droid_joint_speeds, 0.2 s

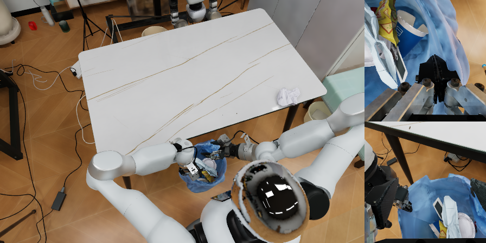R joints -115 -33 46 140 106 19 20, 376 -57 801, 55 59 -59, 55 -79 -28, 85. L joints -31 -61 91 -108 1 2 52, 331 41 629, -7 -12 -99, -26 96 -10, 4. Camera -30 214 1936, 45 -16 -88, -34 -94 0

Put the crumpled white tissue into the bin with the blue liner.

[0.52, 0.25, -0.03, 0.17, 0.22, -0.40, -0.04, 0.17, 0.00, 0.00, 0.00, 0.00, 0.00, 0.00, 0.00, 1.00]
